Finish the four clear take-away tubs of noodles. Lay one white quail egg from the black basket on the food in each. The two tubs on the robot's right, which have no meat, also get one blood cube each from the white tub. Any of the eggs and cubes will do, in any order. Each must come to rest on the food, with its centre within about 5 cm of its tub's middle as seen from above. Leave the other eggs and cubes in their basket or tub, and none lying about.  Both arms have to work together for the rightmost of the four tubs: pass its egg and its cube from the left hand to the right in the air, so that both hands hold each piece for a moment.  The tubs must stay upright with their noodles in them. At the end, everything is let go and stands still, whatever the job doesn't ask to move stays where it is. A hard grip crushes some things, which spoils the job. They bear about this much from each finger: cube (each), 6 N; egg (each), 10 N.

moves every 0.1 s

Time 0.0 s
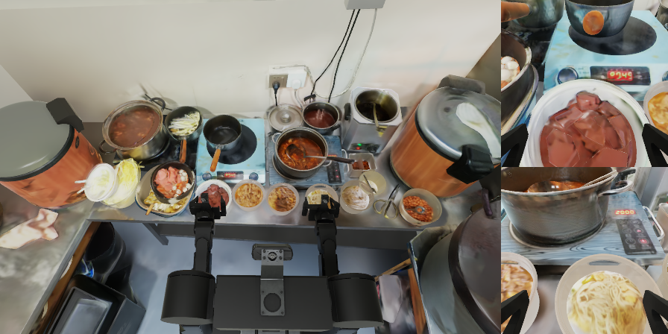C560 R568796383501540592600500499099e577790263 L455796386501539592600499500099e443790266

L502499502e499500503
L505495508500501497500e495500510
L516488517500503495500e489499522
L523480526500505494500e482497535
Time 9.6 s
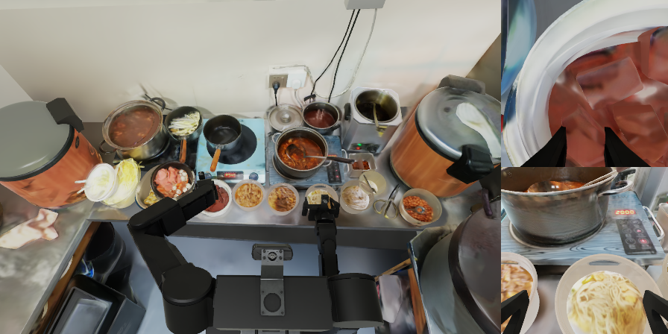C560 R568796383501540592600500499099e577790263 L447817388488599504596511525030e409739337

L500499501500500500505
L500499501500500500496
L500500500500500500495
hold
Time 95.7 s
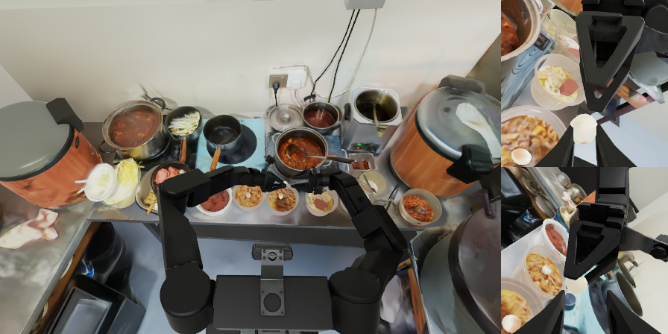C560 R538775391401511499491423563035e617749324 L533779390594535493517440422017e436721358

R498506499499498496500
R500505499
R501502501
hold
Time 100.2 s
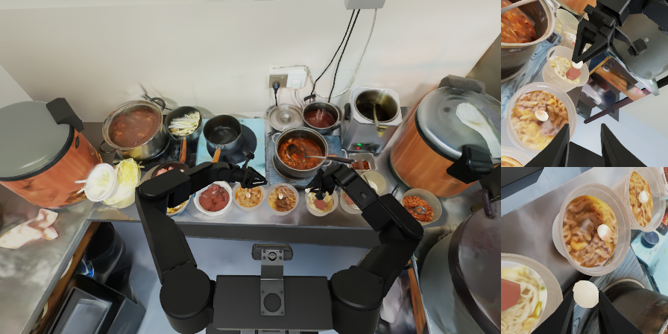C560 R560795392441581502431449552019e623733329 L514773391593535493517440422026e421716354

R545524506507499472500 L496497501
R544524504507499472500 L496497501
R539528501505500474500 L496497501
R533531500505499477500 L496498501
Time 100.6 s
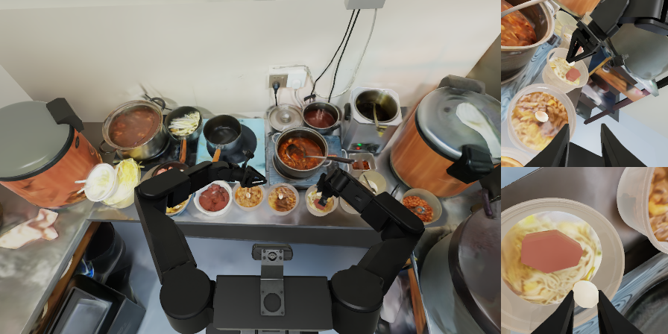C560 R574806393476597510415474546019e622731331 L513771392593535494517440422026e421715354

R519531499503500485500 L498499500
R504532495500500492500
R503524495499501496500
R508514495498502498500
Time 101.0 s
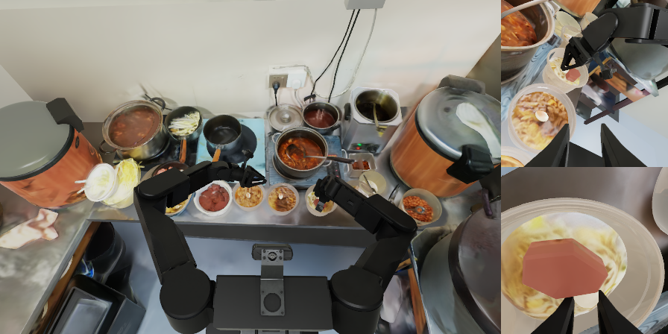C560 R574815393485598511412482544019e619734333 L513771392593535494517440422026e421715354

R513504500499502498500
R513503500499502498500
R513503501500503498511
R513503501500503498511
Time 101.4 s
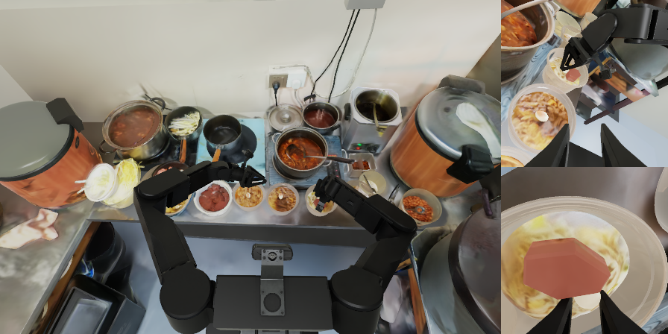C560 R575815393486598511412482545026e619734333 L513771392593535494517440422026e421715353

R509502500500502499507
R505501499
R505501499
R504501498
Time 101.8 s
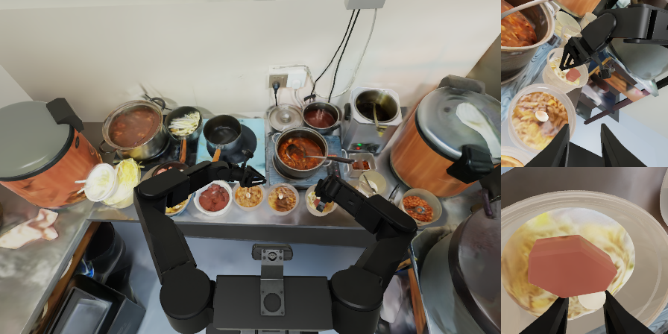C560 R576816393486598511413482545030e619734333 L513771392593535494517440422026e421715353

R504501499
hold
hold
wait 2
R501491501
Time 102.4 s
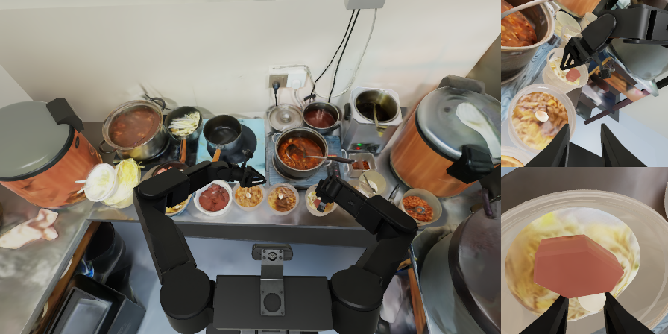C560 R577816392487598511413483546030e620734332 L513771392593535494517440422026e421715353

R501482501
R504467501
R504453503
R515452496503498501500
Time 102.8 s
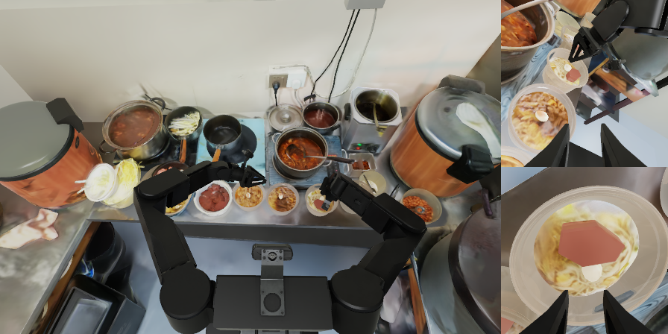C560 R581806391488599511413484547030e625728330 L513771392593535494517440422026e421715353

R525460485
R526472481
R520477486
R503484496
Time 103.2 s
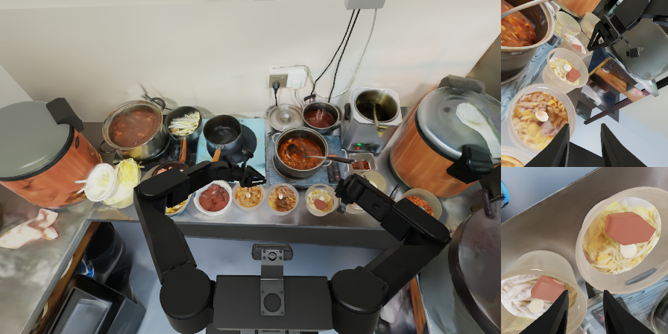C560 R593797383489599511413485547030e634721321 L513771392593535494517440422026e421715353

R494489501
R492492504
R492493504
R492493504
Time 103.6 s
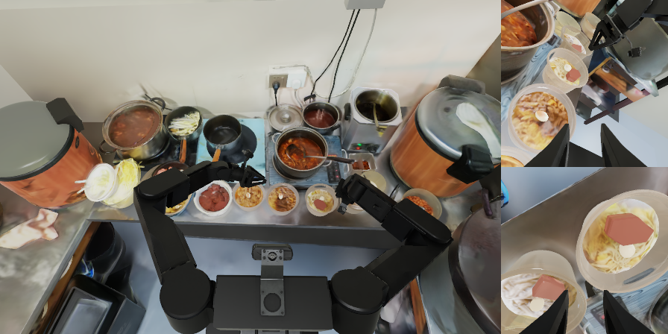C560 R593797383489599511413485547030e635720321 L513771392593535494517440422026e421715353

R492493504
R495495503
R497498502
R498499501
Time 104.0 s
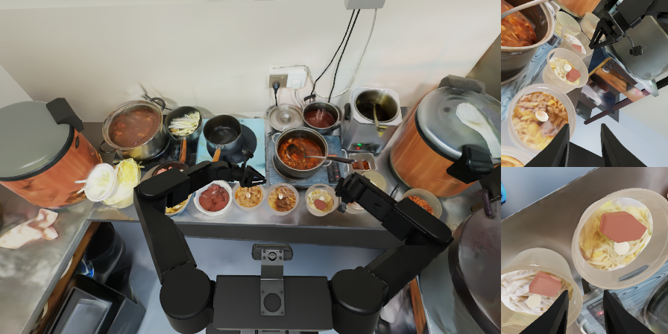C560 R592795384488599512413484546030e635720321 L513771392593535494517440422026e421715353

R498499501
R498500501
R498500500
R498500500
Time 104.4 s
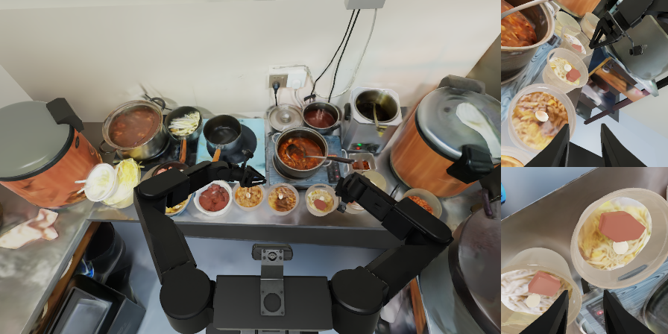C560 R592795384488599512413484546030e634720321 L513771392593535494517440422026e421715353

hold
hold
hold
hold
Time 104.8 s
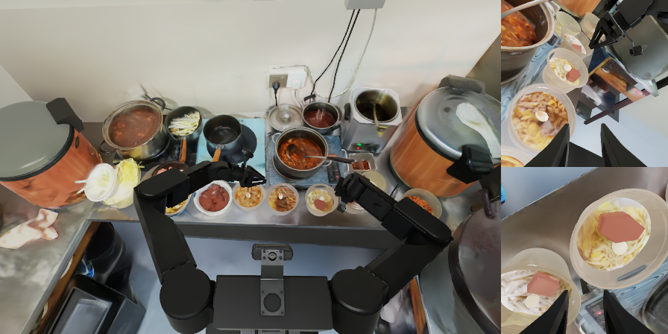C560 R591795384488599512413484546030e634720321 L513771392593535494517440422026e421715353

hold
hold
hold
hold
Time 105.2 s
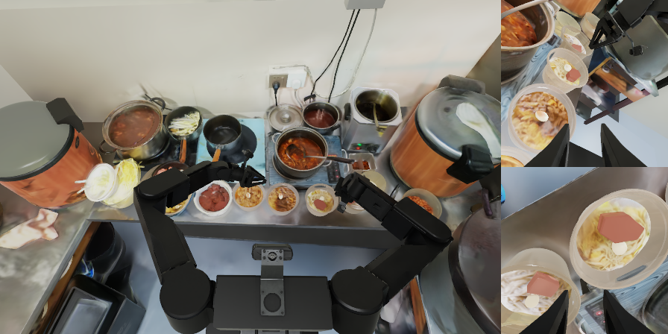C560 R591795384488599512413484546030e634720321 L513771392593535494517440422026e421715353

done
